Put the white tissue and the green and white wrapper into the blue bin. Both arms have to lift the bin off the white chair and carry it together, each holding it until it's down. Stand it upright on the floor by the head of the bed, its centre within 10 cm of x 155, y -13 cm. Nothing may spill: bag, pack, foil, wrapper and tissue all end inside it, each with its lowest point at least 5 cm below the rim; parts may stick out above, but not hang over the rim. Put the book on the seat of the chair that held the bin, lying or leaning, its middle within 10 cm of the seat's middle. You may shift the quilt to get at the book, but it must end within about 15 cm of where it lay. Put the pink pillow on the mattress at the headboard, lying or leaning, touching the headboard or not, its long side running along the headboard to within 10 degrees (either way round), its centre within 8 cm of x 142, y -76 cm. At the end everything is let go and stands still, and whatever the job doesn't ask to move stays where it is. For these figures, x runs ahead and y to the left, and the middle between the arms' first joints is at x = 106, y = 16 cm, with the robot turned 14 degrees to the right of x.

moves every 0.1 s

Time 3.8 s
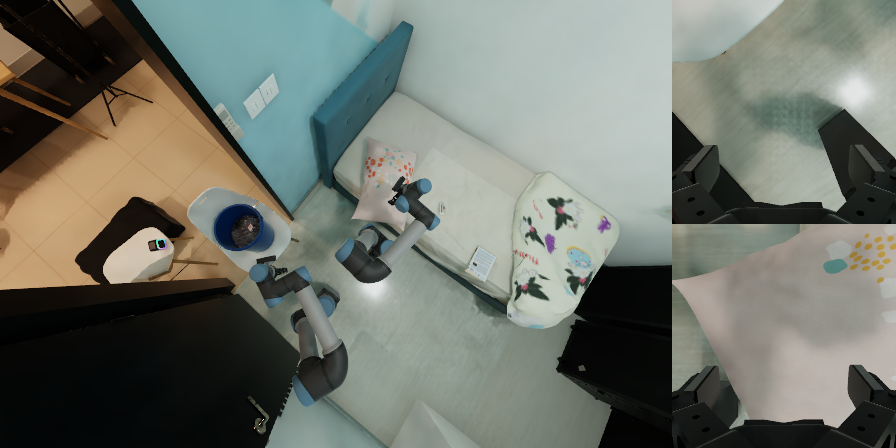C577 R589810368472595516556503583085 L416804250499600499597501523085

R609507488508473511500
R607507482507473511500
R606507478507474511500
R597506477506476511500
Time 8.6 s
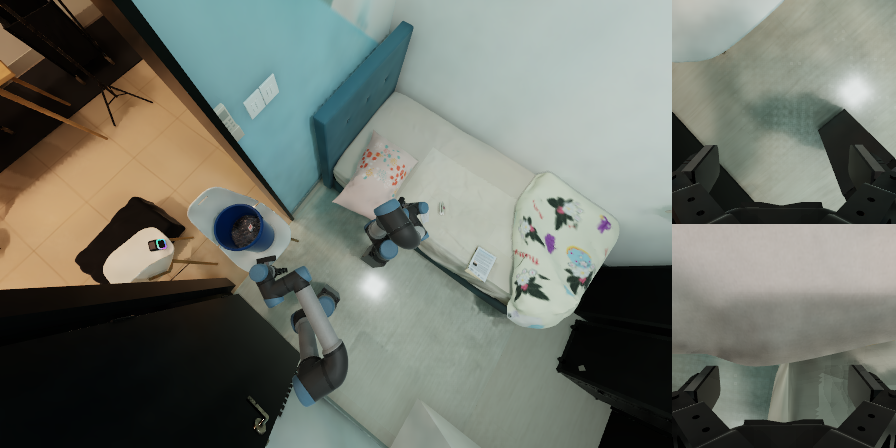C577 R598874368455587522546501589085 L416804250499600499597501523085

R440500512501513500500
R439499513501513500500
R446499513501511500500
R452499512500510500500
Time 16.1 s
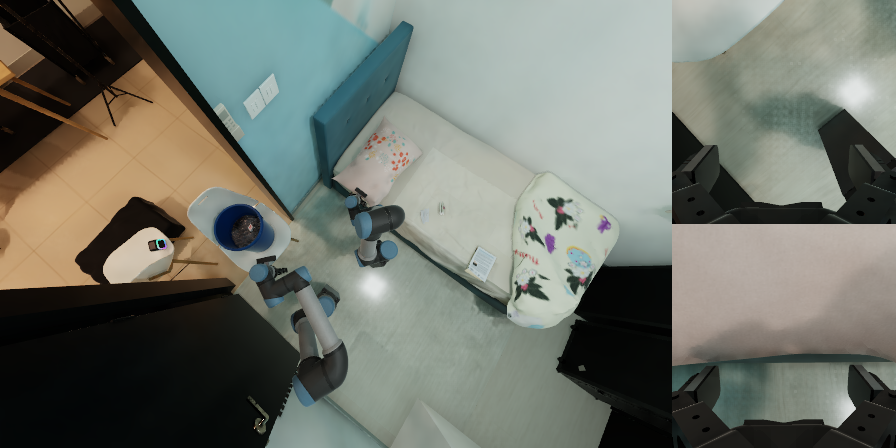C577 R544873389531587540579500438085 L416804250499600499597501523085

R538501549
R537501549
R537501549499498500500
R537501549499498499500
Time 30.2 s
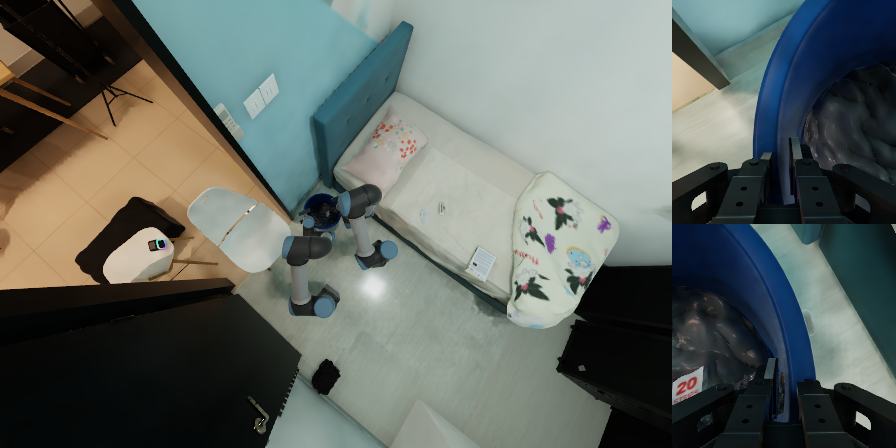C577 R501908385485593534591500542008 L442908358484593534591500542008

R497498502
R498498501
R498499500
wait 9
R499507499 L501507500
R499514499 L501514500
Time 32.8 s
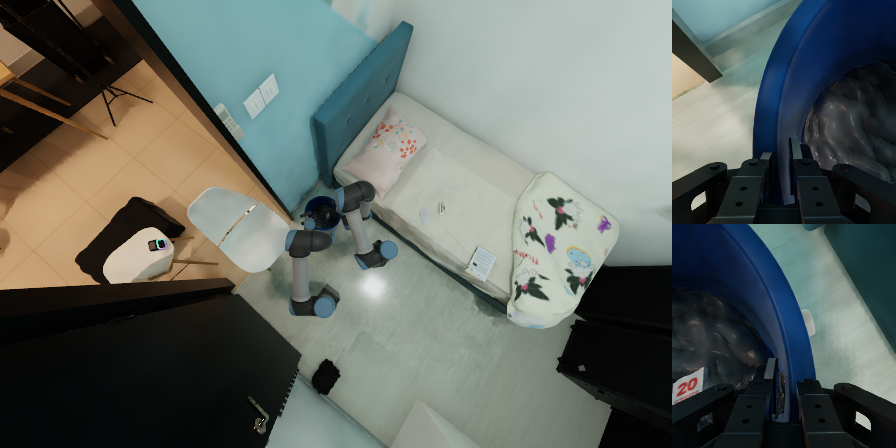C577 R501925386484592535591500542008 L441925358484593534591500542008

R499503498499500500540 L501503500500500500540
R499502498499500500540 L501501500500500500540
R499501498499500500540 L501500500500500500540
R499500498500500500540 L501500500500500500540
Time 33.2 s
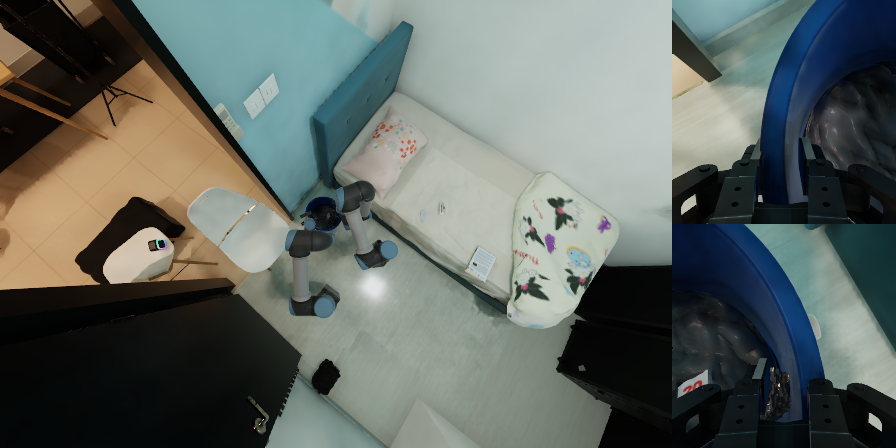C577 R501925386484593534591500542028 L442925358484593534591500542029

R500500498500500500540 L501500500500500500540
R501500499500500499530 L500499500500500500530
R501500499500500499518 L500499500500500500518
R502500499500500499518 L500499499500500500518
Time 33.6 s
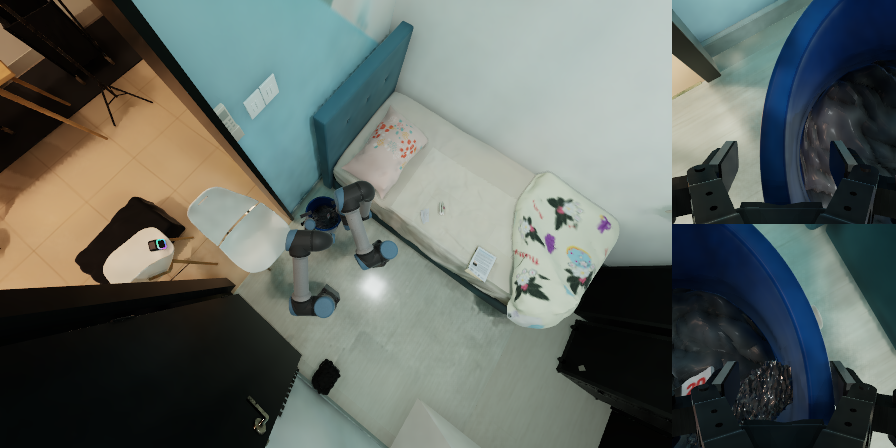C577 R500925385484593534591500542063 L442925358484593534591500542063

R502500500500500500506 L500500499500500500505
L500500499
L500499500
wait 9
R501491496 L501492496
R502482492 L502483493
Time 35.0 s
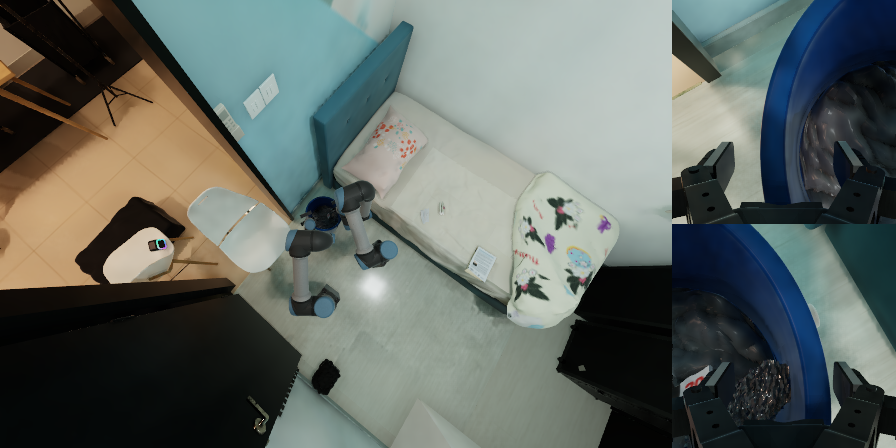C577 R501925385484593534591500542066 L442925358484593534591500542066

R505464486 L505467487
R508449481 L507454482
R511437477 L509443478
R515429475 L509435475499500499500
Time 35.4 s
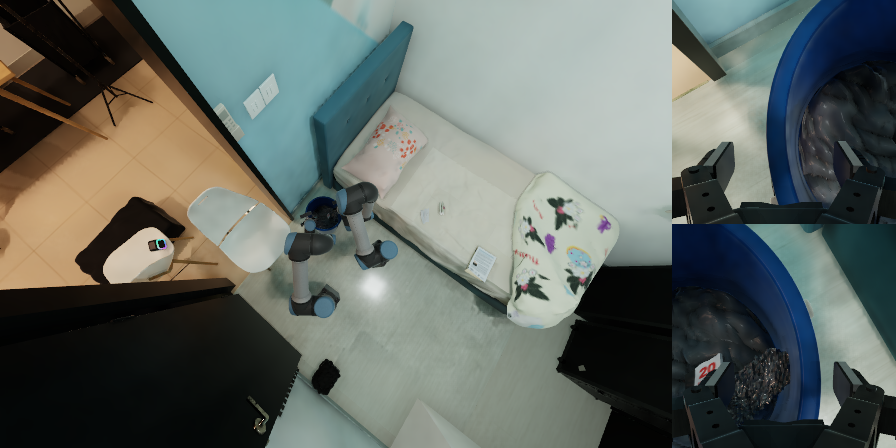C577 R503914381484593534591500542066 L443915354484593534591500542066

R528423478498503499500 L509427472498500499500
R540420481497505499500 L508422470497500499500
R556420487496507499500 L506415467495500498500
R568421492495509498500 L505410465494500497500
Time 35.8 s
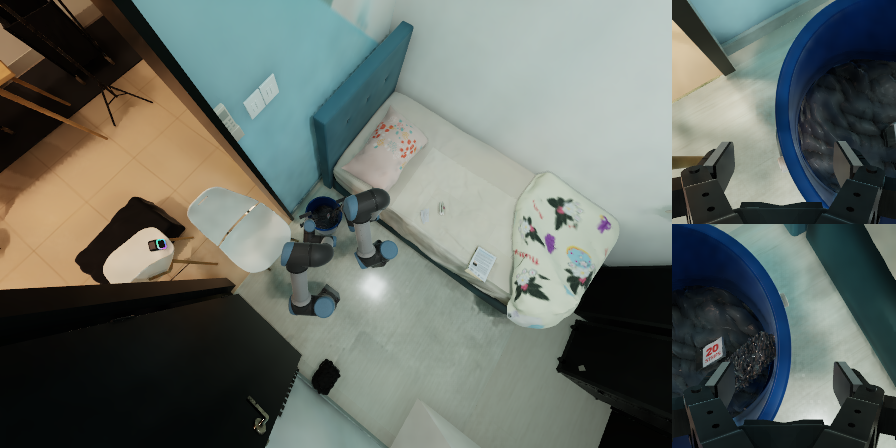C577 R512895377486593533592500539066 L445896348485593532591500542066

R577422495494511498500 L504406463493500497500
R582423497494512498500 L503404462492500497500
R585424498493512498506 L501404460492500497500
R587424498493513498506 L500404458491500496500
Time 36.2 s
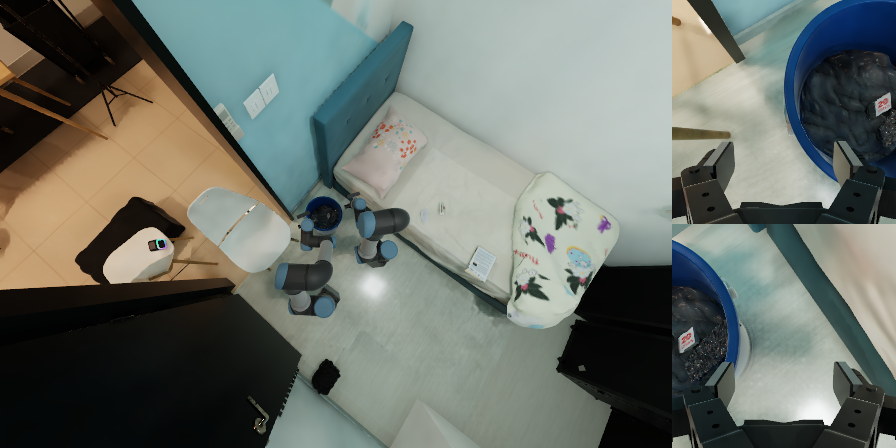C577 R531877377491595529595500530066 L447873339488596527591500542066

R590429498493513498507 L497407452491500496500
R594433498493513499507 L495409447491500496500
R598441499493513499500 L492413440492500497500
R602448500493513499500 L489418435493500497500
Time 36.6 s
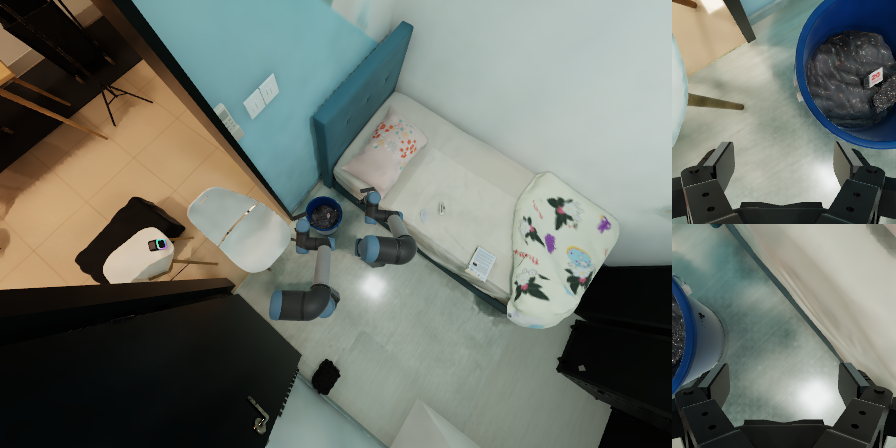C577 R553861378495597524598500519073 L446851327491598520591500541066

R601458501494512499500 L486425427493500497500
R598467502494512499500 L483432422493500497500
R586476502495510499500 L479441415494500497500
R575483502496509500500 L476449411494500497500
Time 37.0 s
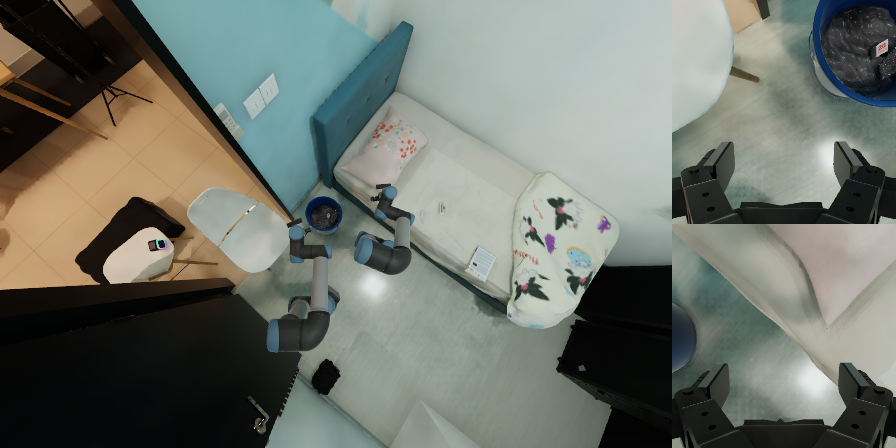C577 R576853379498598519600500509073 L443833309493599514591500541066

R575488500496508500505 L474458407494500497500
R577491499496508500505 L472464404495500498500
R588493495495510500512 L472469402495500498500
R598494490494511500512 L471471402495500498500
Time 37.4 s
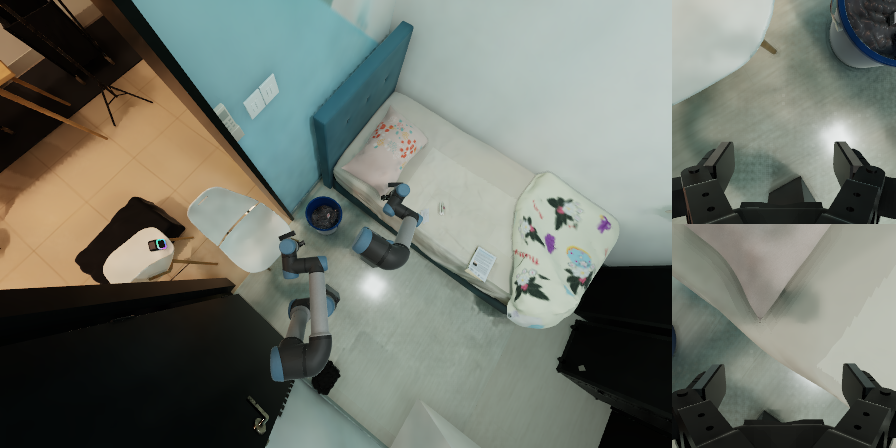C577 R595851379499599515600500502078 L436823287495599510591500541066

R605496483493512500507 L471473401495500498500
R609497476493512500507 L471473401495500498500
R610499467493512501500 L471473401495500498500
R609500461493513501500 L472473401495500498500
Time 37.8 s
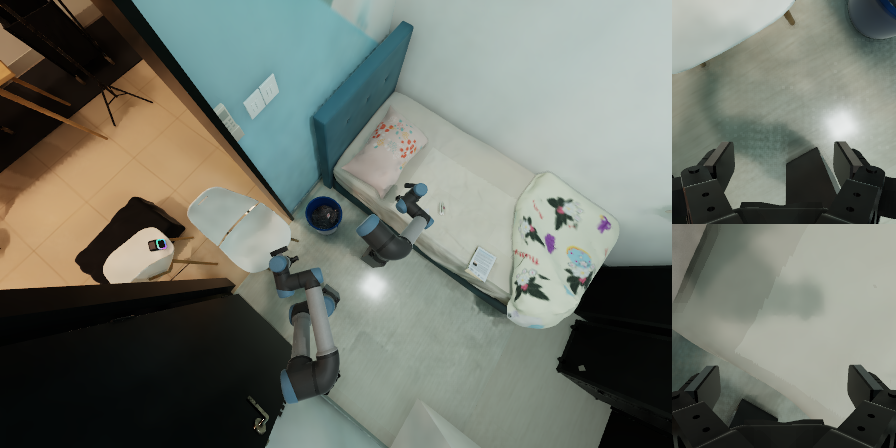C577 R621850374500600510600500492085 L429817263497600506591500541066

R608502455493513501500 L472473401495500498500
R606503452493513501500 L472472402495500498500
R598503453494512501500 L474473408496500498500
R590503455494511501500 L476474414496500498500
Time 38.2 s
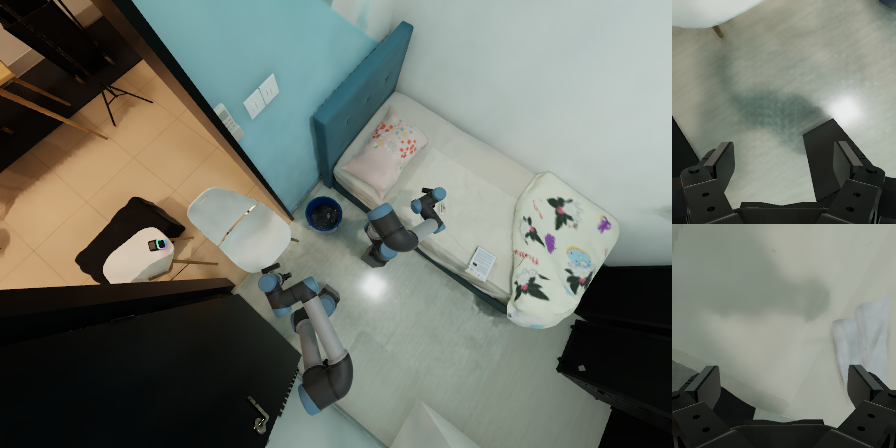C577 R646851364500600504598501481085 L423810239498600502591501541066

R573502463495508501500 L480479430497500498500
R558502471496507500500 L484483444
R538501480497504500500 L490488463
R523500488498503500500 L494492477
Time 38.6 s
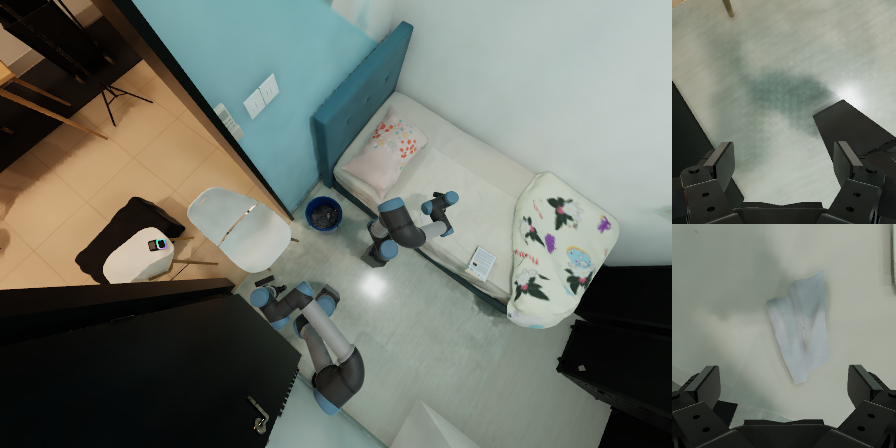C577 R661852357500600501597500475085 L419806225499600500591500541066

R513500493 L497496488
R507499497 L498498494
R504499499 L499499497
R502499499
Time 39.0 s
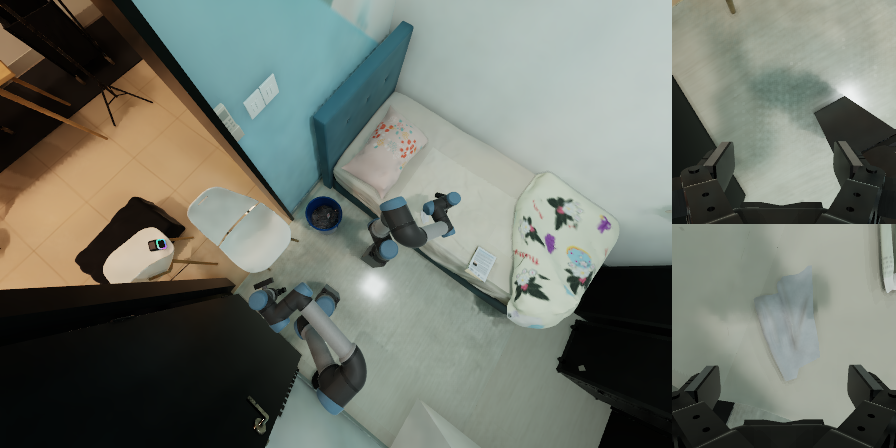C577 R663852356500600500597500474085 L419805223500600500591500541066

hold
hold
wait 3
R501509502500498500500
R502518503500496500500
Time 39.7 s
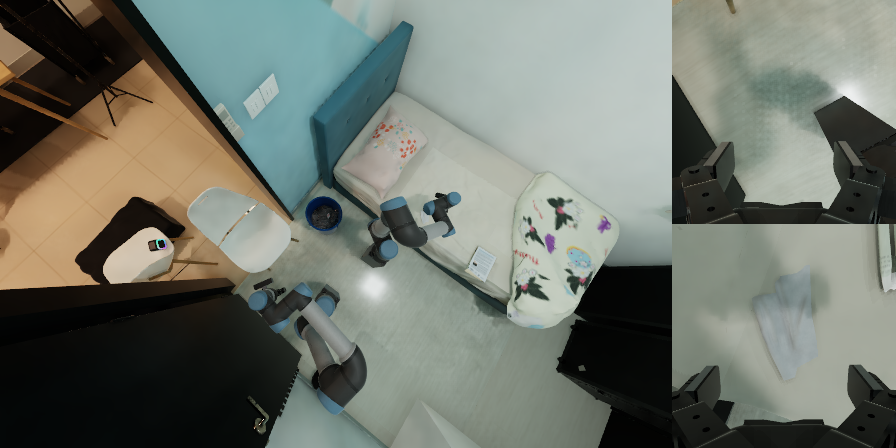C577 R663852356500600500597500475085 L418805222500600500591500541066

R504533505500493500500
R504547507500491500500
R504555507500491500500
R502559506500492500500
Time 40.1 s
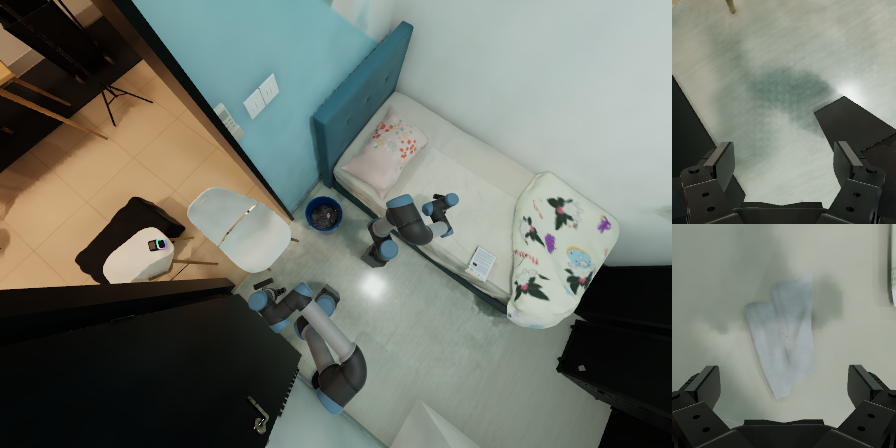C577 R665861357500600500598500480085 L418805222500600500591500541066

R501556504500495500500
R499552503500497500500
R498542502
R497534501
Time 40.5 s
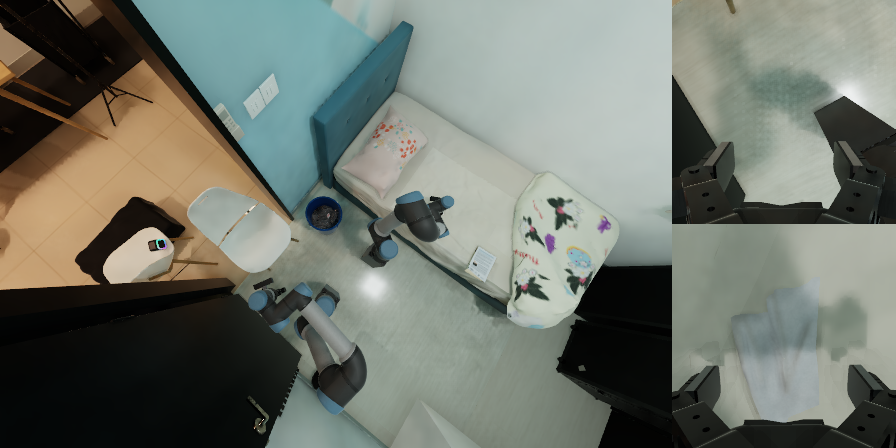C577 R666873358500600500599500483085 L418805223500600500591500541066

R497523500500499500495
R497515500500499500495
R497509500500499500488
R497505500500499501488
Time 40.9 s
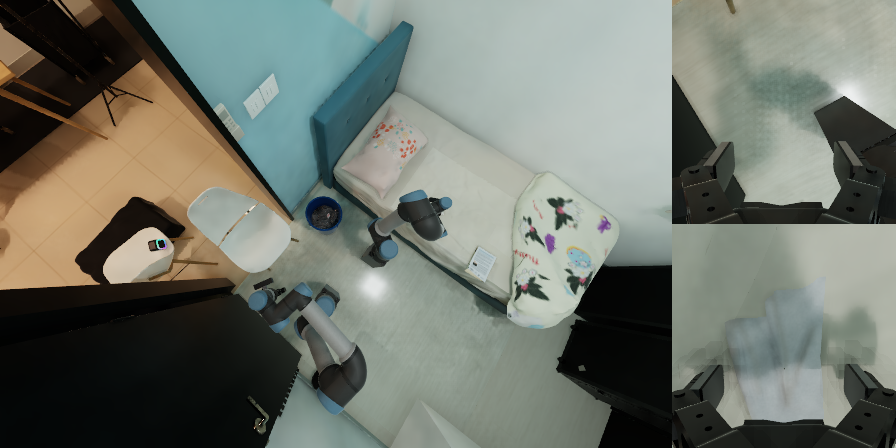C577 R666877358501600500599499484080 L418805223500600500591500541066

R497503500500499501460
R497502500500500501460
R498502500500500501462
R498501500500500500463
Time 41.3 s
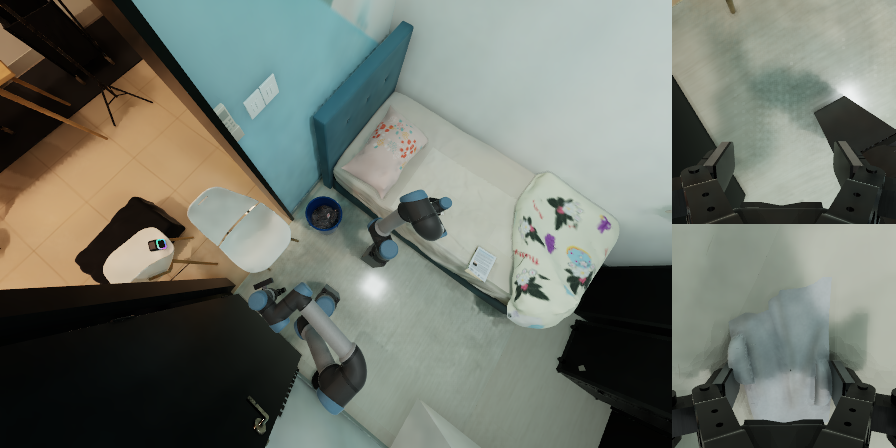C577 R665878358500600500599500484059 L418805223500600500591500541066

R499501500500500500476
R499500500500500500476
R499500501500500500476
hold
R499490500
R499480500
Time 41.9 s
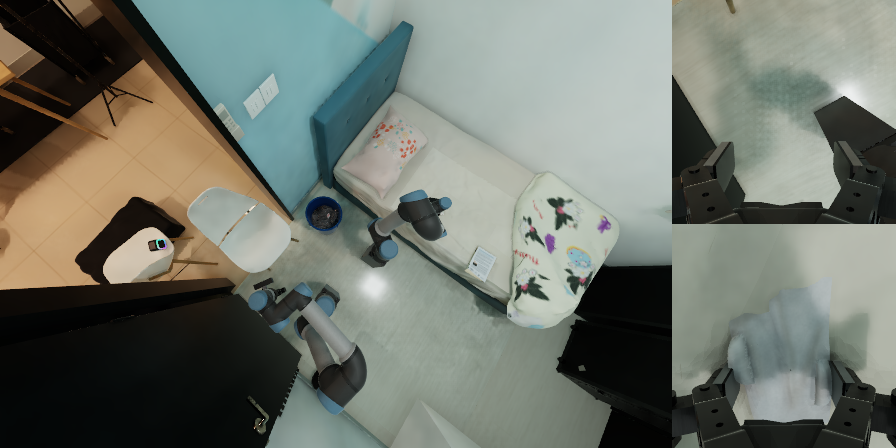C577 R665878358500600500599500484059 L419805223500600500591500541066

R497462501
R496446503
R480438510500504499490
R463434516500508499490
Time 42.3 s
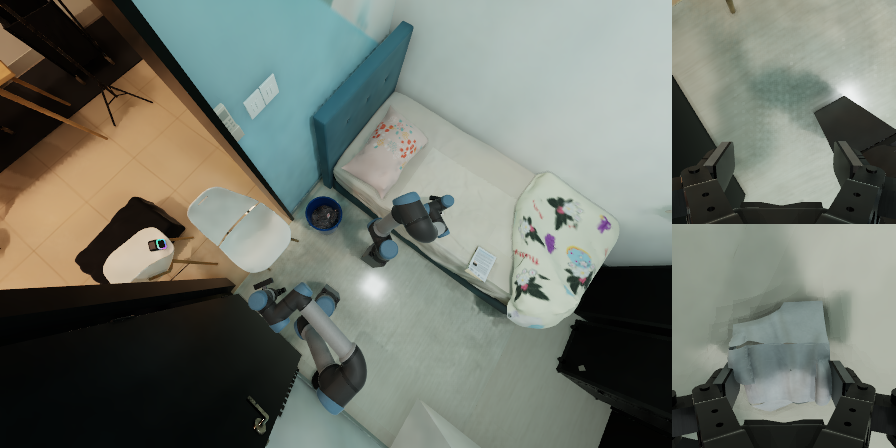C577 R662868358499600500599501484059 L419805222500600500591500541066

R441438524500512499490
R425444530500516499490
R414450534501518499490
R406454535501519499490
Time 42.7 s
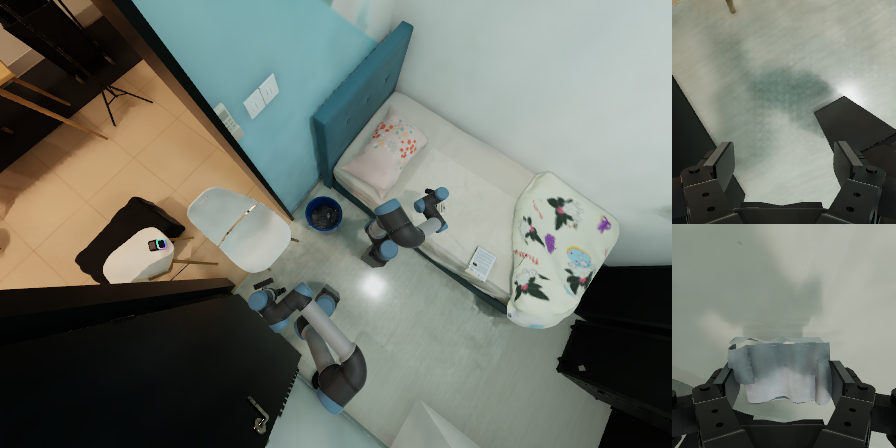C577 R646854365500600500596500472059 L419805222500600500591500541066

R401459534500519499490
R398462533500520499490
R395467529500520500490
R393471526500520500490
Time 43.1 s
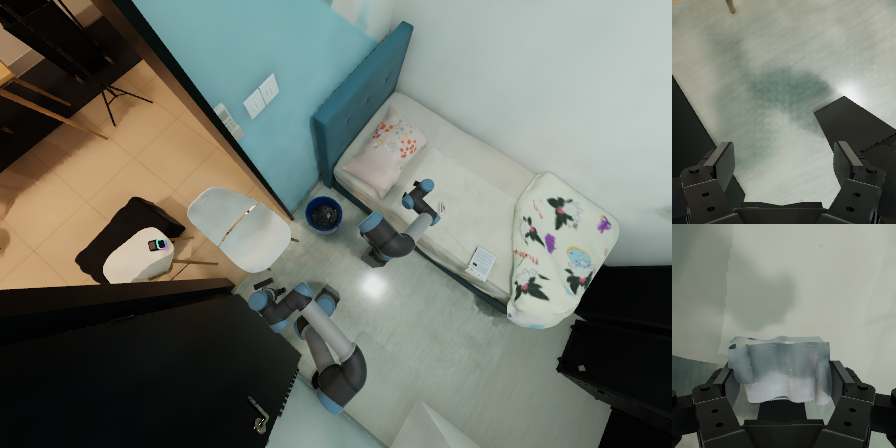C577 R621845373500600500590500457059 L419805222500600500591500541066

R392477522500520499490
R392481518501520499490
R401487514501518499490
R410491509501516499490
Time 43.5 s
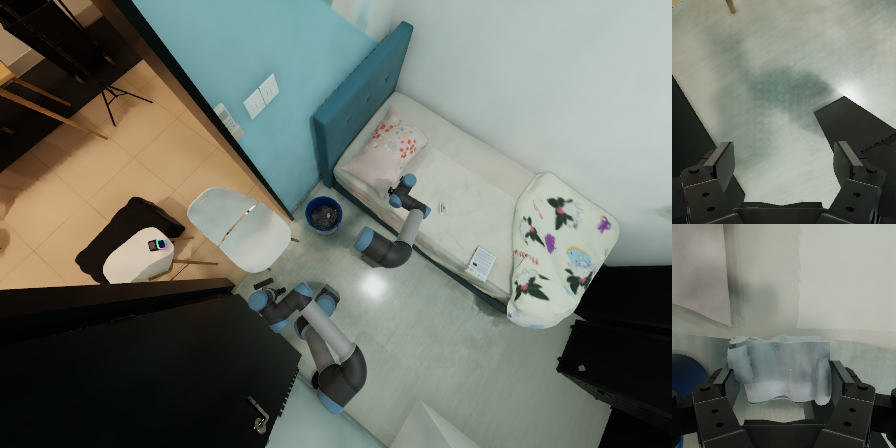C577 R596841377500600500582500443059 L419805222500600500591500541066

R421495506501514500490
R429498503500512500490
R424503502500513500490
R417506501500515500490
